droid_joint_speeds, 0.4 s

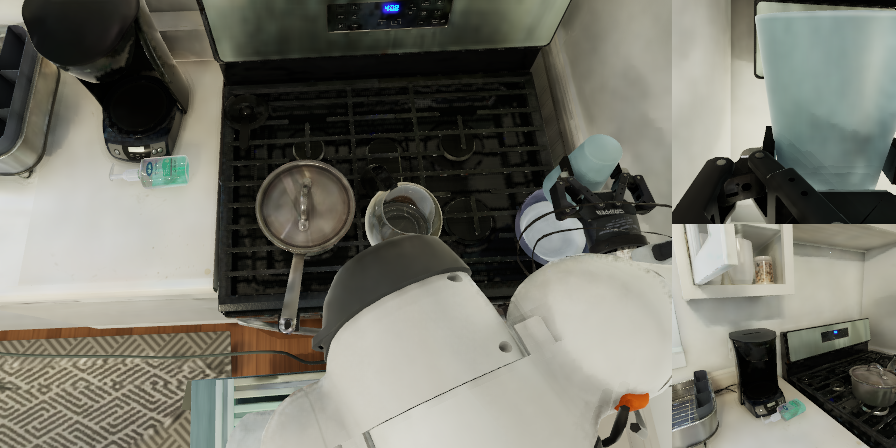R joints -5 10 -64 -137 107 101 -142, 416 -431 318, 99 2 -13, -2 100 -5, 70. Camera 102 -12 971, 32 -1 -95, -3 -100 0

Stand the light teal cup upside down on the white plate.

[-0.60, 0.62, 0.52, 0.03, 0.42, -0.55, -0.18, 0.65]
